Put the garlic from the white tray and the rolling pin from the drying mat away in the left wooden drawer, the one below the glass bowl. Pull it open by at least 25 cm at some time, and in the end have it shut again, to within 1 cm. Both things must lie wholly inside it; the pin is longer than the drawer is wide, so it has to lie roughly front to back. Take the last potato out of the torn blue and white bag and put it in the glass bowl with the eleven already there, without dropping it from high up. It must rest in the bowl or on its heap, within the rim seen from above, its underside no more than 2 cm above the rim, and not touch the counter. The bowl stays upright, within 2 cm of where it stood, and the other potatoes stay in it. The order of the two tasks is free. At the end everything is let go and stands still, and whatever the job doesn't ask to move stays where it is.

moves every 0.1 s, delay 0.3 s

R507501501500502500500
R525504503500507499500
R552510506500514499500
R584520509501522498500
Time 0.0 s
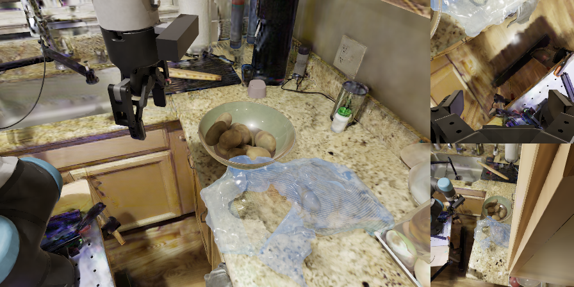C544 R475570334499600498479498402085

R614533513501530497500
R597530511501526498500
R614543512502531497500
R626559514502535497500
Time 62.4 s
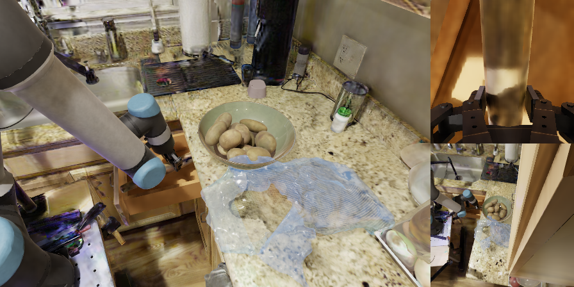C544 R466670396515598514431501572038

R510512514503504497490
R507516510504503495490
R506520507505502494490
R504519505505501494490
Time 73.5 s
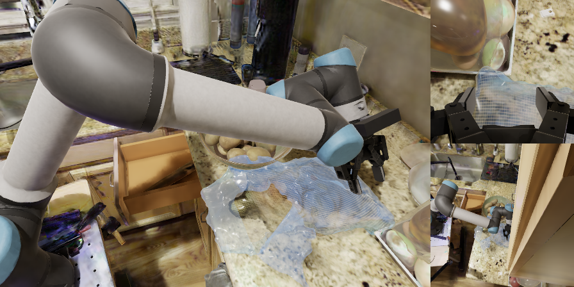C544 R593619334534575443411507456062

R508508492497499501500
R503506496
R502505498
R501504499
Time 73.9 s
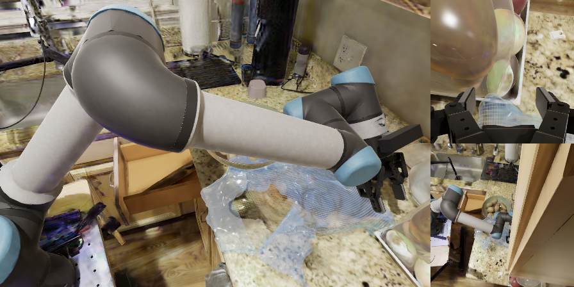C544 R601623326534571438412501453062

R500503500
R500502500
hold
hold
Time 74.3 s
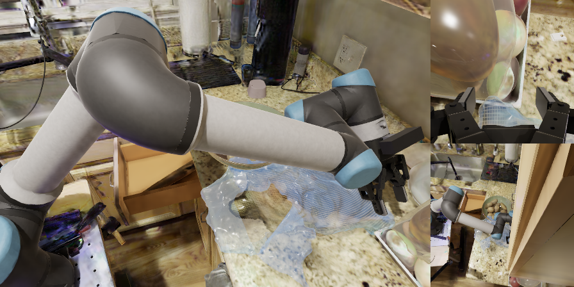C544 R602624325534571438412500452062

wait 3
R502504497500502500500
R505508494500503500500
R507512490500504500500
R509515488500505500500
R510516486500506500500
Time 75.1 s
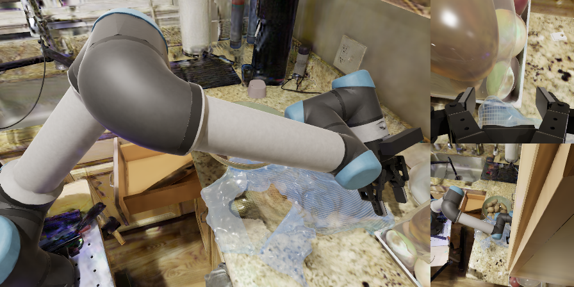C544 R602624325533570437412500453062

R511517485500506501500
R511517485500506501500
R510517485500506501500
R510517485500506500500
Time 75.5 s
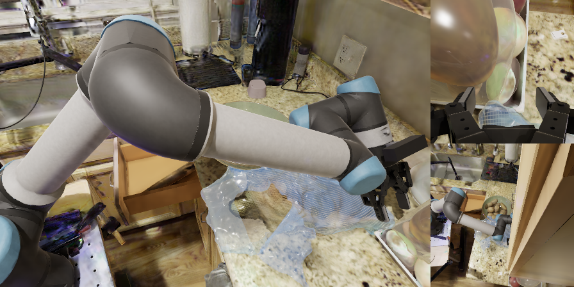C544 R604627323532570436410500456062

R509517485500505500500
R509518484500505500500
R509518484500504500500
R509518484500504500500
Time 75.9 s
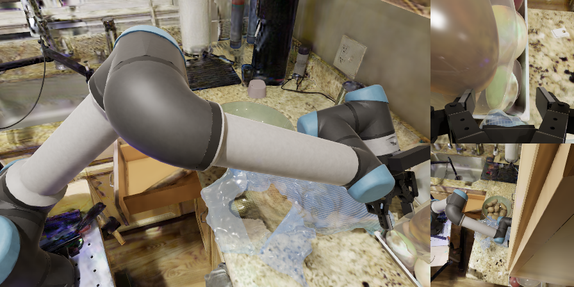C544 R607631320528571435408500461062

R507515487500503500500
R508515487500502500491
R509515487500501500491
R508513489500501500491
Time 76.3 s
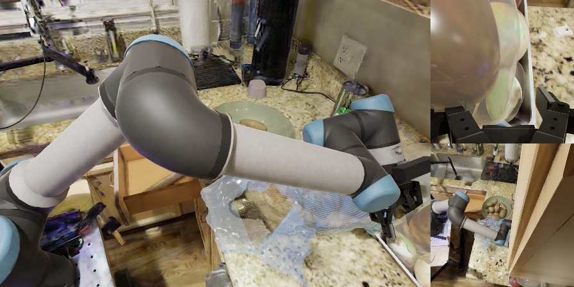C544 R609635316526571434407500464062

R509513492
R509513496
R508515498
R507516500
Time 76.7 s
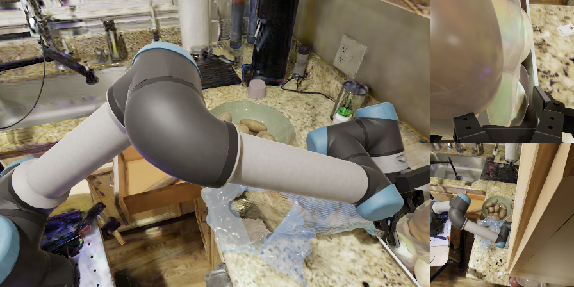C544 R611639313525571434406500465054

R505516500
R503514500
R502510500
R501507500
